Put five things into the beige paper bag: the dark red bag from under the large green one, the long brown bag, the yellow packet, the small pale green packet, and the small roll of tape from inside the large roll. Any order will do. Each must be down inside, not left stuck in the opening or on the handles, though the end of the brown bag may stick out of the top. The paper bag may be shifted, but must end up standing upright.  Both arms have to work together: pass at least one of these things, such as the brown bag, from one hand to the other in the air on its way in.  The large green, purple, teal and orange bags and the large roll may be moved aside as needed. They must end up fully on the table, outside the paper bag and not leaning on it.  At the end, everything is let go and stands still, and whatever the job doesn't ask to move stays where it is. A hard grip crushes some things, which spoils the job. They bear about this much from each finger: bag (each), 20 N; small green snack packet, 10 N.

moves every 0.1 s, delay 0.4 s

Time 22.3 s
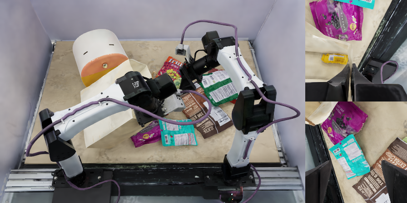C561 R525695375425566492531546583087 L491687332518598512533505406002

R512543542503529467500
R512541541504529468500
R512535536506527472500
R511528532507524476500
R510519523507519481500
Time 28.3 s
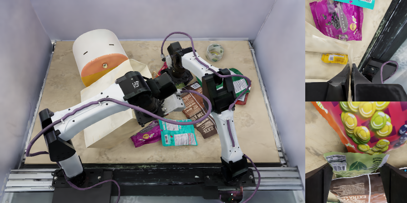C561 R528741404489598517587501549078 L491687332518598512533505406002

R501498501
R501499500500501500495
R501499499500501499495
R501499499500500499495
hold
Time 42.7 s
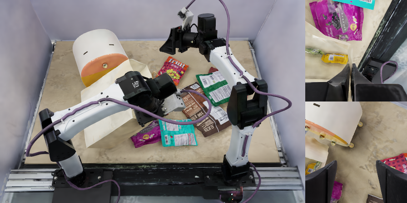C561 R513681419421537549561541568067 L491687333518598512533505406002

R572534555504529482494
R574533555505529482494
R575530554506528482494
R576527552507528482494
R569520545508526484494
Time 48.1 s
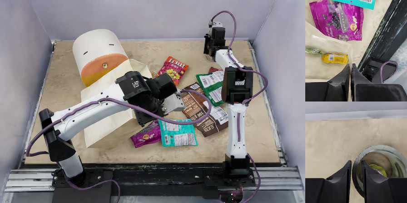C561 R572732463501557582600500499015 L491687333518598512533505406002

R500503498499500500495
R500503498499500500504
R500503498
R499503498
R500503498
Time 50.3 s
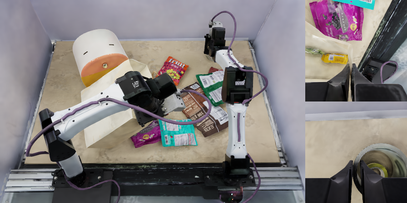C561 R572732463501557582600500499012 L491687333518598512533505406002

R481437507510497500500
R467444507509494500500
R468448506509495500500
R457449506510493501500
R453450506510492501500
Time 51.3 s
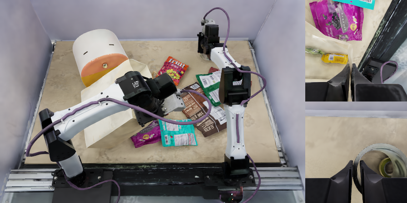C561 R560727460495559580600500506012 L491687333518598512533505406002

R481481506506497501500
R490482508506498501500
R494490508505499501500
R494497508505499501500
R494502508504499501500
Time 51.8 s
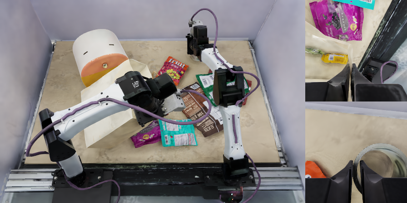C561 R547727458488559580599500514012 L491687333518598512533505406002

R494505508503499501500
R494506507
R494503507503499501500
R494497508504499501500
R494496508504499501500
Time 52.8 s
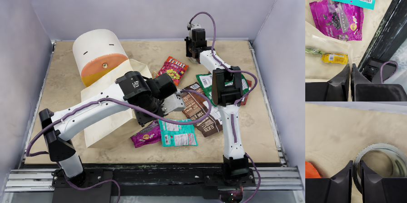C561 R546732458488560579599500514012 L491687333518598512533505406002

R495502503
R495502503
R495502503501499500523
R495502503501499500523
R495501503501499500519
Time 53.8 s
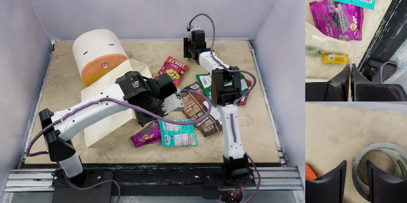C561 R546735459488559580599500515034 L491687333518598512533505406002

R501495502
R503496501
R503497501
R503497501
R503497501
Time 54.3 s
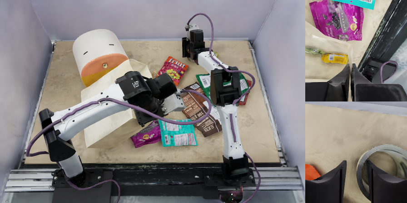C561 R544734460487559580599500516034 L491687333518598512533505406002

R502497501
R501497501
R500497501
R500497501
R500498500
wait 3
R500496500
R500493500501500501500
R500480500504500501500
R500466500506500501500
R500455500507500501500
R500443500509500502500
R507441500508502501533
R514448498506503501533
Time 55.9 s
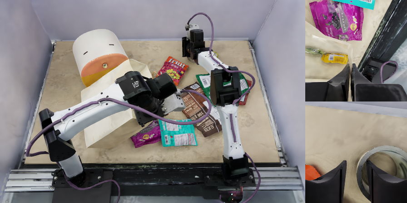C561 R544733460487558580599500516034 L491687333518598512533505406002

R529466494502506501523
R543482490498509500500
R549493488495511500500
R551498486494511500500
R549499485495511500500
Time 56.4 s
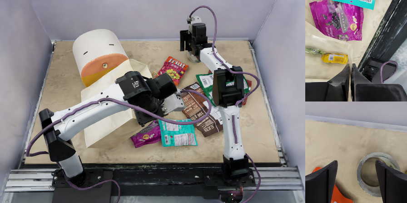C561 R544720461486551585599500515067 L491687333518598512533505406002

R541497484495509500500
R539497485496508500500
R535496487497506500500
R531497486497505501500
R526497488497504501500
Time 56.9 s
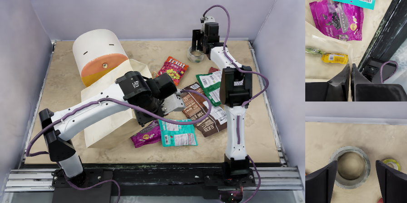C561 R561721459495555583600500505067 L491687333518598512533505406002

R520495489498502501500
R515494490
R511495490
R509494492499500500500
R509490494
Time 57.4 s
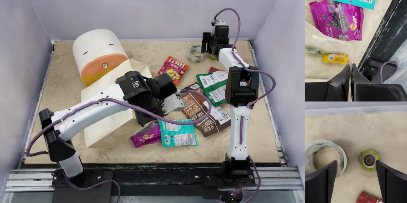C561 R574724457502559581600500498067 L491687333518598512533505406002

R508489495
R508490495
R509491494500499500500
R507490495
R505490495
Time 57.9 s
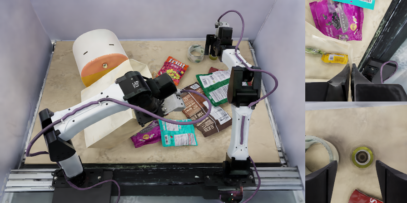C561 R578727455503561579600500496067 L491687333518598512533505406002

R502490495
R501490495
R501490495
R501490495
R501489496
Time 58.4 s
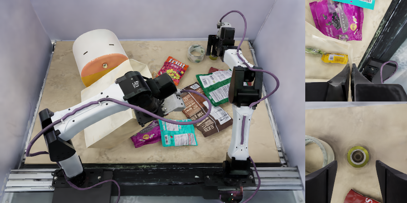C561 R580727454503561579600500496067 L491687333518598512533505406002

R501489498
R501493499
hold
R500505499
R500507498
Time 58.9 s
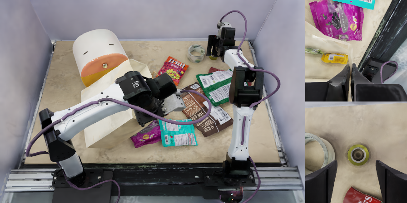C561 R580726454502561579600500497067 L491687333518598512533505406002

R500506499
R500506499
R500506499
R500505499
R500505500
R500505500
R500504500
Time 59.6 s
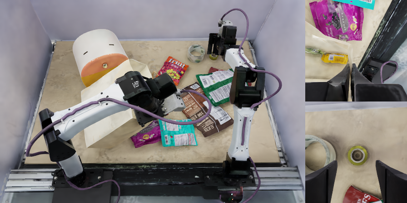C561 R581723454502560580600500497067 L491687333518598512533505406002

R500504500
R500504500
R500504500
R500504500
R500504500
R500503500
R500505501
R500507502
R501518505
R502526508
R502528509
R502523510
R502512512504500500500
R501503514506500500500
R501501514506500500500
R501502513505500500500
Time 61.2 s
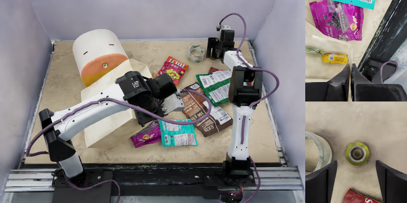C561 R581733453502564577600500497067 L491687333518598512533505406002

R500502512504500500500
R501502512504500500500
R501500512505500500500
R500498512505500500500
R500498510504500500500
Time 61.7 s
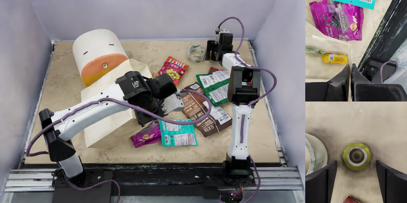C561 R581737454502564577600500497067 L491687333518598512533505406002

R500498509504500500500
R500498508503500500500
R500498508503500500500
R500498507503500500500
R500498507
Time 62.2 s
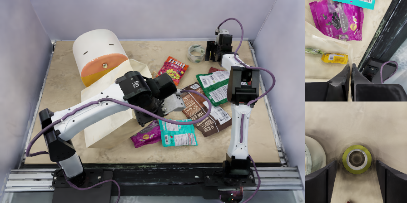C561 R581739455502563578600500497067 L491687333518598512533505406002

R500498506503500500494
R500499504502500500494
R500499503501500500487
R500499501500500500487
R500499501500500500487
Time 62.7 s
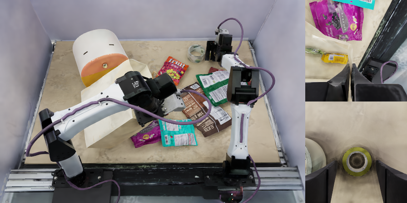C561 R581739456502562579600500497067 L491687333518598512533505406002

R500499499500500500487
R500499499500500500487
R500499499500500500487
R500499499500500500494
R500499499500500500494
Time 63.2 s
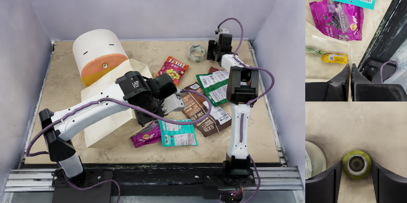C561 R581739457502561580600500497048 L491687333518598512533505406002

R500499499500500500494
R500499499500500500504
hold
hold
R500495499
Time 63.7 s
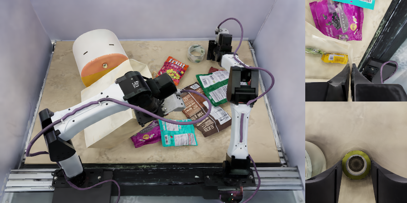C561 R581739457502561580600500497047 L491687333518598512533505406002

R500490499
R500476498501500500500
R500461496502500500500
R495445493503499501500
R490428490504498502500
R477421486503495506500
R465423482501493509500
R450437472495489513500
R436449465491486516500
R425454458488484518500
R421451454487483520500
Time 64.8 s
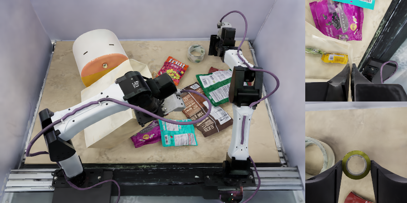C561 R580728456501560580600501498047 L491687333518598512533505406002

R423446451487484520500
R426442449488484521500
R429442447488485520500
R429444444487485520500
R430445442486484520500
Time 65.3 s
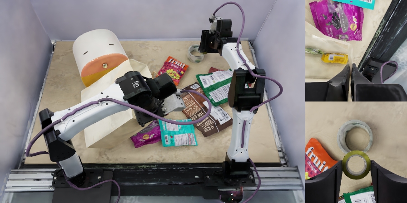C561 R561713445480566572598517512047 L491687333518598512533505406002

R430446440486484520500
R432446437485484520500
R434445435485484520500
R435443435485484519500
R436442434485483519500
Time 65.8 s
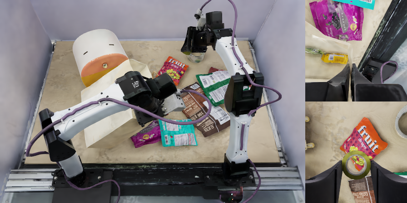C561 R534697429451568555587542527047 L491687333518598512533505406002

R440442433485483518500
R443446431484483518500
R454453436484485515500
R462458441485487513500
R475463453488490510500
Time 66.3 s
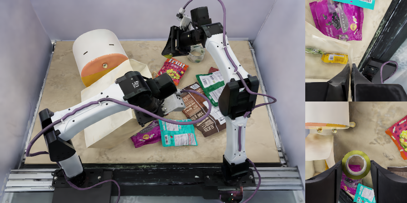C561 R510683411429562533570562534047 L491687333518598512533505406002

R483469463491493508500
R492476473493495506500
R496479479495497504500
R497480482497497504500
R498481483498498503500
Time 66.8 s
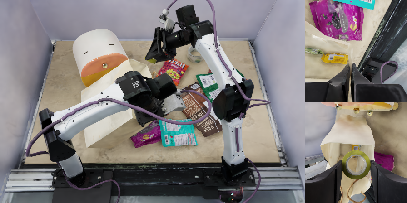C561 R494673395418555514556575535047 L491687333518598512533505406002

R498481484499498503500
R498482484499498503500
R498483485499498503500
R498487488
R499495494
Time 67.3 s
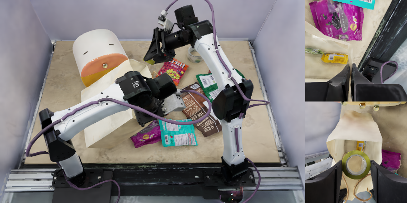C561 R493671392416553510553578532047 L491687333518598512533505406002

R500503499
R500507502
R500507503
R500506503
R500506503
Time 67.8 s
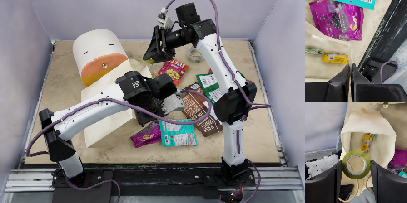C561 R492665388414550508550580533047 L491687333518598512533505406002

R500506503
R500506503
R500506503
R500506503
R500506503
R500506503
R500506503
R500505503
R500504502
R500502502
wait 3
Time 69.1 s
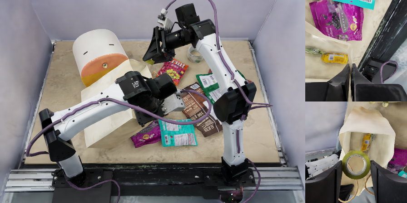C561 R492666388414550508550580532047 L491687333518598512533505406002

R498502500
R496505500
R489516498
R483519496
R482514494503501502500
R481499495507501503500
R484487498510501505500
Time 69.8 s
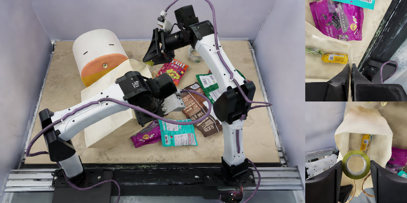C561 R492668388414551507551581531047 L491687333518598512533505406002

R486480499511502505500
R489481498510502505500
R490482498508502504500
R492483498507501503500
R493484499507501503500
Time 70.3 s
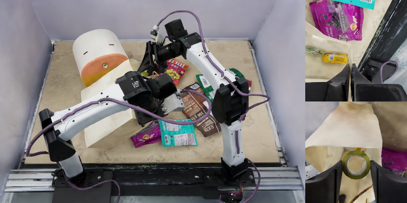C561 R486684387416554503553581526047 L491687332518598512533505406002

R493486498506501502500
R493489497506501502500
R493489497506501502500
R496488498505501502500
R498486499505502501500 L502500502
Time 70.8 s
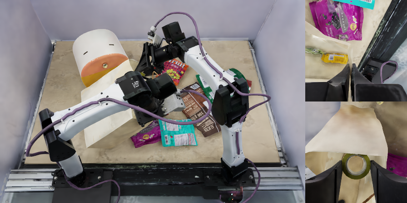C561 R483685387415552505551581528047 L491687332518598511533505406002

R499486499505502501500 L502500502
R500486499505502501500 L502500502
R500486499505501501514 L502500502
R500486499505501501513 L502500502
R499488498504500501511
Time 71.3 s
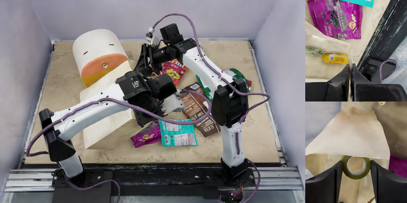C561 R481685386414551505550582528047 L491687332517598510533504406002

R500493499
R500497499 L498500499
L497500498
L497501497
L497501497
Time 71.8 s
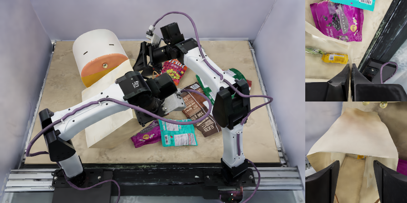C561 R481682386414551508550581531059 L492687333519597512533505406002

L497501497
L497500498
L498501498
L498500498
L499500498
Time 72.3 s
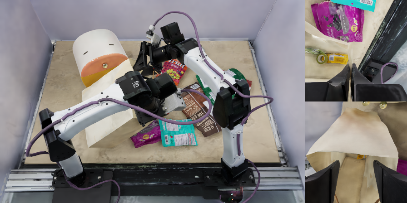C561 R481682386414551508551580531059 L492686333519597513534506406002

hold
hold
hold
hold
hold
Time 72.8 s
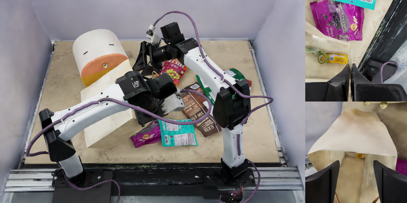C561 R481682386414551508551580531059 L491687333518598512534505406002

R502498500
R504495501
R513484502
R522472504
R536462506501500500500 L498497500500500498500
R547460509503501499500 L496493501500499497500
R563484509510500495500 L488484501501499492500
R571504508517499491500 L481475502502498488500
R578522503524498487500 L472466502503497482500
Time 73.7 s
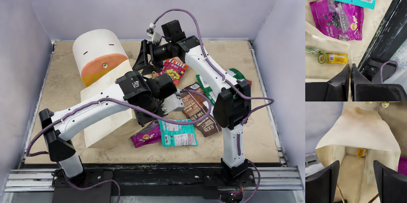C561 R483677386414550508550580533059 L491687333518598512533505406002

R580532503528497485500 L469461505505496479500
R581538505532496483500 L470464504505497478500
R581540510536496481500 L473469504505498478500
R581541512538496479500 L478475503504499477500
R581541512539495477500 L480478503505499477500
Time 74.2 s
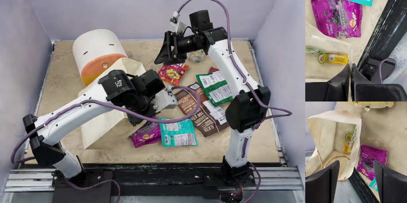C561 R504671390416552517554572544059 L487682331525596512534503406002

R581539512539495475500 L482482502505501478500
R582537512539496474500 L484483502506502478500
R581537508538496472500 L485488503505503480500
R580536505537496470500 L485492503505505482500
R579533504536497468500 L487495502505506483500
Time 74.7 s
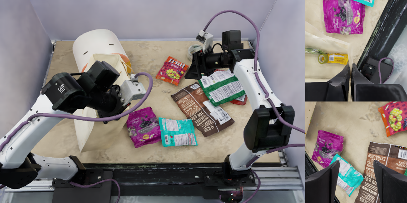C561 R537686386427558537563535569059 L470670330548585520542497409002

R578531503534497467500 L488497500504507484500
R578529501532498466500 L491497497505507483500
R577527499531499465500 L493496495506507482500
R573524494529499464500 L498494495508507481500
R570520490528499463500 L501490496509506481500
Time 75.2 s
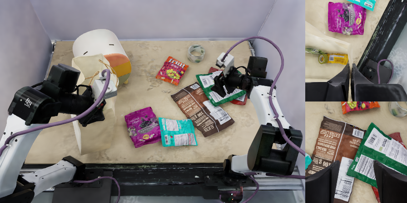C561 R566700383444557560564484575059 L458668329562574525545492411002

R560517489525498465500 L506488498510506483500
R551517489522498467500 L508488500510506484500
R537520494517497472500 L509489502509506487500
R528526497513497478500 L508489503508505488500
R517534503508498486500 L508489504506504491500
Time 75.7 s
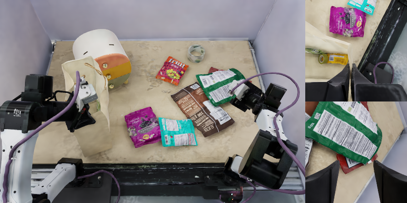C561 R594713377468552579549438560059 L451669327571563530547489412002

R510539504505499492500 L508490504505504492500
R505533505504499495500 L508491505504504493500
R504526504504500497500 L507492505503504493500
R504517503503501498500 L507492505503503493500
R503513501 L506493505503503494500
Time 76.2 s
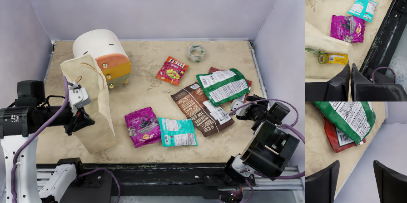C561 R606724374480545587528417549059 L451668326576556533545492411002

R502510500 L505494504502502495500
R501510499 L503496505502501497500
R499513498498501503500 L502497504
R499515496497501503500 L500499503
R498516496496501504500
